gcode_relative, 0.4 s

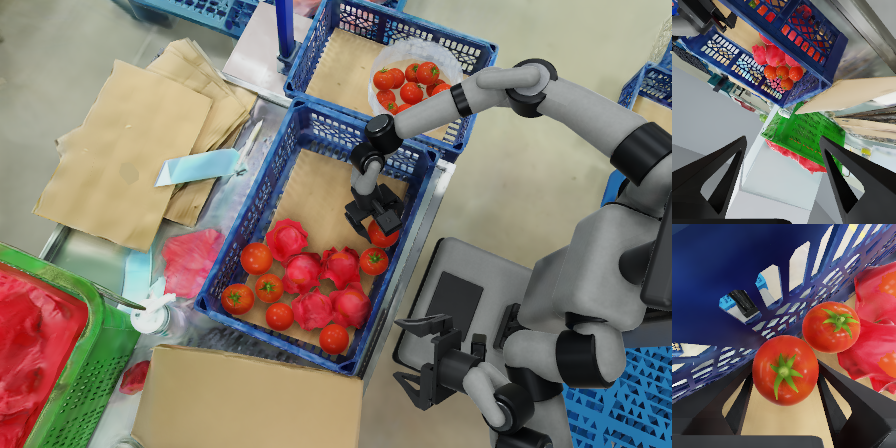R 387 24 281, -52 33 -79, 58 81 -4, 70. L 279 266 552, 78 1 -63, -35 83 -43, 89. Camera 366 327 1448, 10 -23 -97, -92 -40 0

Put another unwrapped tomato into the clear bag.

T1 G91 G1 X24.8 Y-17.2 Z60.5 A-1.3 B-1.3 C-5.3 S67.9
